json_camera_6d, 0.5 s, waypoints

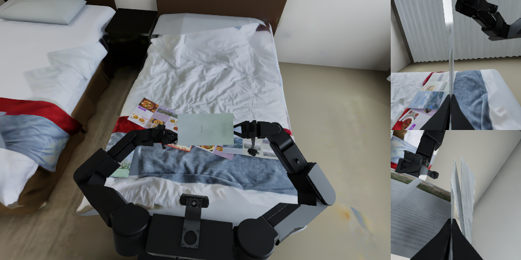R 142 -1 841, -100 -1 -2, 2 -12 -99, 2. L -67 33 1001, 100 -1 2, 2 88 -47, 1. Camera 1152, 3 -57 -82
{"right": {"position": [0.142, -0.001, 0.841], "rotation": [-0.009, 0.993, -0.118, 0.024, -0.118, -0.993], "gripper": 0.002}, "left": {"position": [-0.067, 0.033, 1.001], "rotation": [0.012, -0.469, -0.883, 0.022, 0.883, -0.468], "gripper": 0.001}}

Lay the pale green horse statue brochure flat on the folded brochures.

{"right": {"position": [0.142, -0.001, 0.845], "rotation": [-0.010, 0.985, -0.172, 0.023, -0.172, -0.985], "gripper": 0.000}, "left": {"position": [-0.066, 0.041, 0.999], "rotation": [0.017, -0.312, -0.950, 0.013, 0.950, -0.312], "gripper": 0.000}}
